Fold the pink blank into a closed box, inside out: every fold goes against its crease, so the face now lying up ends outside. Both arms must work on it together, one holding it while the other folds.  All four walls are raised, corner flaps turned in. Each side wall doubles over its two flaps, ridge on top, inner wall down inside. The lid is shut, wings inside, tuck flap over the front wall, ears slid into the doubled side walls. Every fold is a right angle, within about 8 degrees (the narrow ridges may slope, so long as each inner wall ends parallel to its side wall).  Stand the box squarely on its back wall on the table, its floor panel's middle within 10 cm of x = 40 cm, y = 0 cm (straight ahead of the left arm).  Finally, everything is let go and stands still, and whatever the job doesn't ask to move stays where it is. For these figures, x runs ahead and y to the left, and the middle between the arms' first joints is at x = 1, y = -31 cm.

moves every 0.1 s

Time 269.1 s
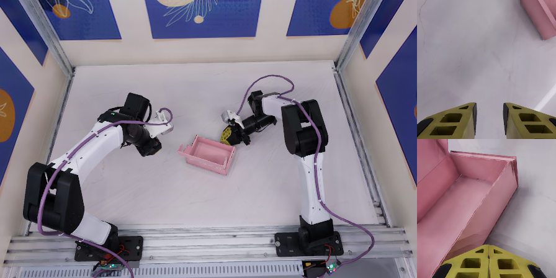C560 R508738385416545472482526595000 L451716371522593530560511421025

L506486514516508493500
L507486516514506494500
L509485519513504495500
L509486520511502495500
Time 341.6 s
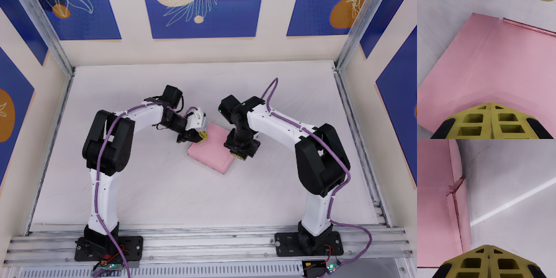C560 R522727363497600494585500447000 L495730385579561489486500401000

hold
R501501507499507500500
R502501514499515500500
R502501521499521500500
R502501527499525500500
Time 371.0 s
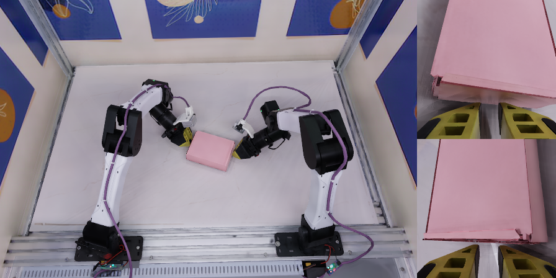C560 R519737371422560482527558577018 L480738384565560454473462412017

R500498495 L502496497
R500499496 L502497498
R500500497 L502497499
R500500498 L503498499
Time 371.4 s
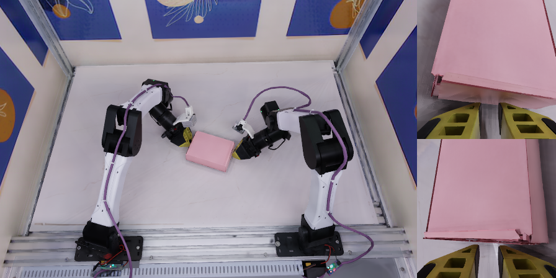C560 R519736370421559481525559577018 L480738383565560454474460412017

L503499500
L502499500
L502499500
L502499500
L502500501
L502500501
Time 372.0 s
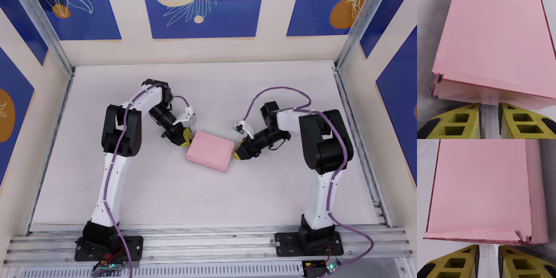C560 R519737370421559481526559576018 L480737383566560454474460412017

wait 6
L501502501
L500504501
R501499501 L499504501
R502499500 L498505502
R503499500 L497505502
R504499499 L495505502
R504499500 L495505502
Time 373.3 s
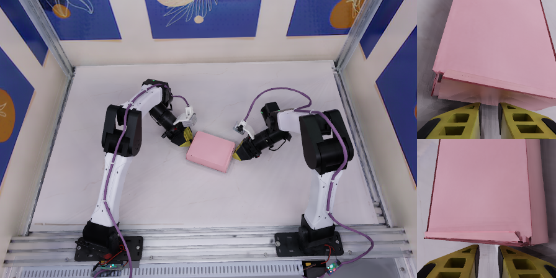C560 R519737369421558481525560576018 L480737383566559454474460412017

R504499500 L495505502
R502500498501501500500 L494504502500502500500
R500500495500503499500 L493502502500504501500
R500500496 L493502502500504501500
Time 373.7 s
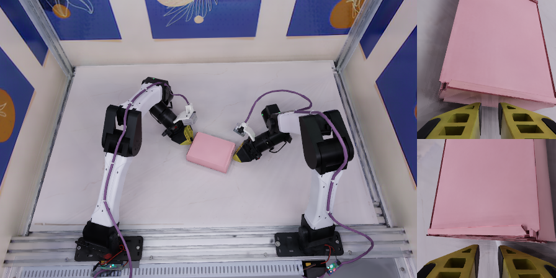C560 R519737368420557480525561575018 L481734385567559455472464411017

R500497501502502498500 L492508499498503502500
R500496506503502498500 L491515493494502503500
R499496506503501498500 L491517491493501504500
R498496506503501498500 L493517492494501504500
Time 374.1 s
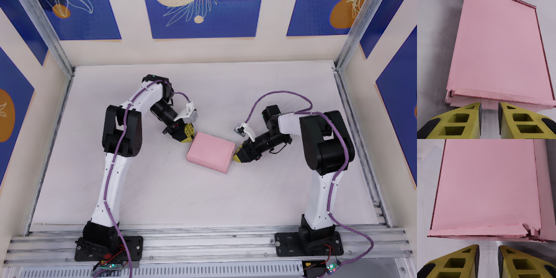C560 R519737368420556481526562574018 L482733385567559455471466411017

R497496506503501498500 L493517492494501504500
R497496505503501498500 L492517492494501504500
R497496505503500498500 L492517493494501504500
R497496505503500498500 L492517493494501504500
